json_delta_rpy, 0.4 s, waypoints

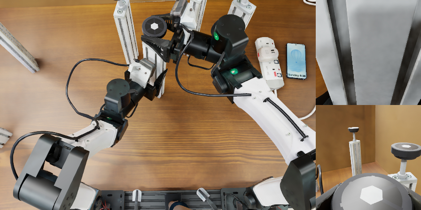R 393 50 371, 39 92 0, 92 -39 -2, 56. L 391 41 176, 79 -58 -19, -59 -81 0, 61. Camera 28 32 911, 31 1 -95, -2 -100 -2

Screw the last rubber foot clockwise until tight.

{"right": {"position": {"x": 13.5, "y": -20.9, "z": -5.7}, "rotation": {"roll": -0.8, "pitch": -0.3, "yaw": -41.2}, "grip": 0.47}, "left": {"position": {"x": 0.7, "y": 1.4, "z": -0.9}, "rotation": {"roll": -0.1, "pitch": 0.6, "yaw": 0.2}, "grip": 0.47}}
